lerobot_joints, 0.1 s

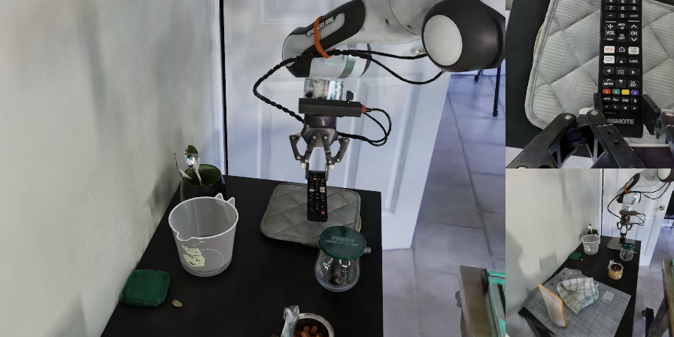R joints -40 43 -11 -87 23 107 19, 446 -418 81, -4 43 -90, 99 16 3, 42. Camera 378 588 785, 18 -80 -57, -98 -21 0
{"j1.pos": -40.2, "j2.pos": 42.6, "j3.pos": -10.9, "j4.pos": -87.4, "j5.pos": 22.8, "j6.pos": 106.9, "j7.pos": 19.4, "grip.pos": 48}

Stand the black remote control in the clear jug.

{"j1.pos": -30.1, "j2.pos": 25.3, "j3.pos": -13.0, "j4.pos": -101.5, "j5.pos": 15.3, "j6.pos": 115.5, "j7.pos": 29.4, "grip.pos": 2}
